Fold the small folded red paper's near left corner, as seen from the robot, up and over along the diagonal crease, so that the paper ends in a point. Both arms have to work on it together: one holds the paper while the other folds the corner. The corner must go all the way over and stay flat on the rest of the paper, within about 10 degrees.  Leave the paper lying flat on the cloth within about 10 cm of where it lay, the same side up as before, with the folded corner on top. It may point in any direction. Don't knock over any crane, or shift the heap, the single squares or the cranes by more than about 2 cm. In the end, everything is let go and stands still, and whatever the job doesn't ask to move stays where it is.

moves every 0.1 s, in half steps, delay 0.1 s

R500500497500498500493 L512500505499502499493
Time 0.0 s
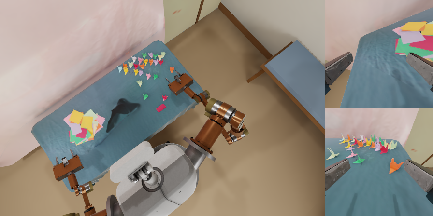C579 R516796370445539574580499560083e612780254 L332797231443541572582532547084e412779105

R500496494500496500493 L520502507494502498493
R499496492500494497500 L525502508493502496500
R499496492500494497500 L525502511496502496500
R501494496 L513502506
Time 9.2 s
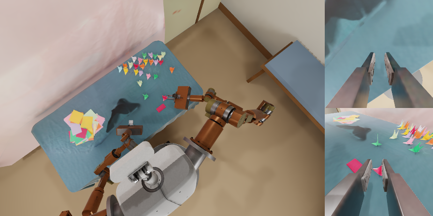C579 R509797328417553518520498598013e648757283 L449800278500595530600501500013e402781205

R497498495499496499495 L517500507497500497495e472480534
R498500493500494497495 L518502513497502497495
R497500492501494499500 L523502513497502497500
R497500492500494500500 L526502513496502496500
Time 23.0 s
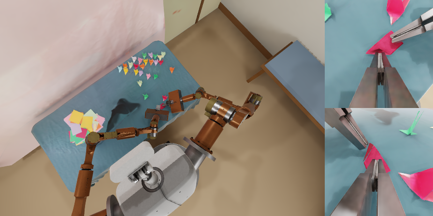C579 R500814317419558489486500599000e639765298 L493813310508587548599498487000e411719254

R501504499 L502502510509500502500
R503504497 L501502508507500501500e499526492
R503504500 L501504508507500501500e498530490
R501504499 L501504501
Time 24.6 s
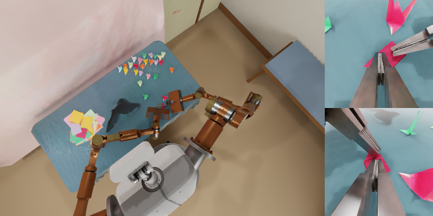C579 R500814317419558489486500599000e639765298 L494815316507582557599501487000e412730250

R501504499
R501504499
R501504499
R504504498
R504504498
R501504499
R501504499
R503504500
R499494499 L500496500
R496484496 L500490500
R503468497500500500514 L498472493500500500514
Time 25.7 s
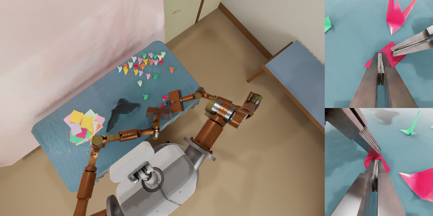C579 R500814316420559488486500599000e639765299 L494815315507582557599501487000e411730250

R509456502500500500507 L498458487501500499507
R523452504500500500521 L496450480501500499522e476496503
R533450505500500500522 L496448472500500500522e477500501
R540454506501500499540 L496454462500500500540
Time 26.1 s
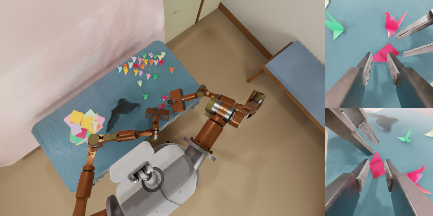C579 R504804316420559488485500599029e643759301 L494805311507582557599500487030e407727251

R543458506501500499540 L493456459500500500540
R536470505499500499536 L494466468500500500536
R527480503499500499517 L496478475500500500516
R514490502 L498490487e497508497
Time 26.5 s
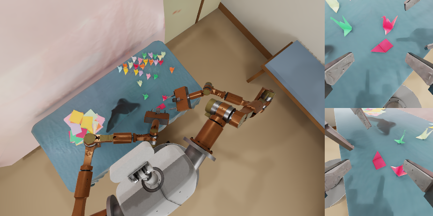C579 R511798317421560488485501599082e649752302 L493798304508582557599500487082e404726252

R506498500 L500496497e500510497
hold
hold
hold
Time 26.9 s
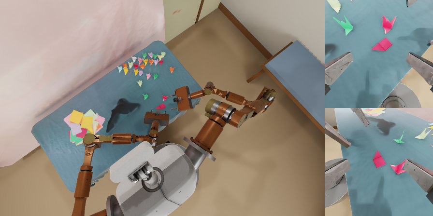C579 R512797317421560488485501599084e651750302 L493797303508582557599500487084e404727252

hold
hold
hold
hold
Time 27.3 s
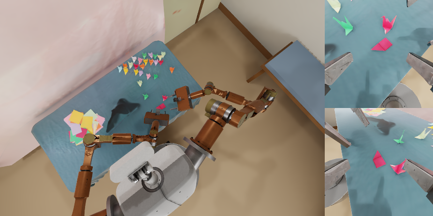C579 R512797317421560488485501599084e651750302 L493797303508582557599500487084e404727252

hold
hold
hold
hold
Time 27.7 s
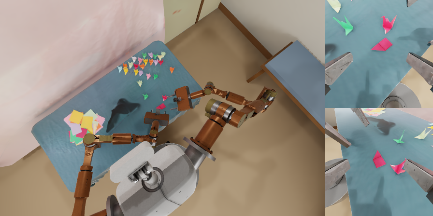C579 R512797317421560488485501599084e651750302 L493797303508582557599500487084e404727252

hold
hold
hold
hold
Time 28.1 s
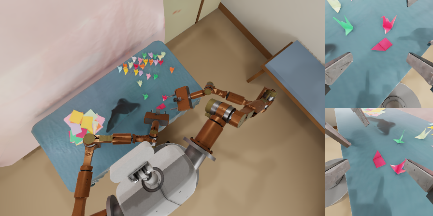C579 R512797317421560488485501599084e651750302 L493797303508582557599500487084e404727252

done
